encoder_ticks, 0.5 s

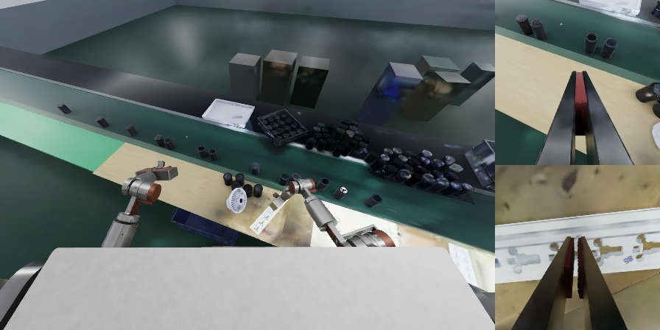R joints 121 -92 -107 -42 13 64 -29, 466 -188 26, 13 11 -98, 65 -76 0, 3. L joints -84 -88 105 -114 12 62 -18, 556 421 294, 74 1 -68, 3 -100 2, 0. Torso joints 272. Base. Camera 62 2 1005, 59 0 -81, 0 -100 0
3430,1006,826,1568,2194,2777,1718,3,1092,1043,3238,749,2190,2756,1841,0,272,0,0,2048

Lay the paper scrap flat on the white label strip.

3433,1008,826,1590,2198,2759,1711,28,1092,1043,3238,749,2190,2756,1841,0,272,0,0,2048
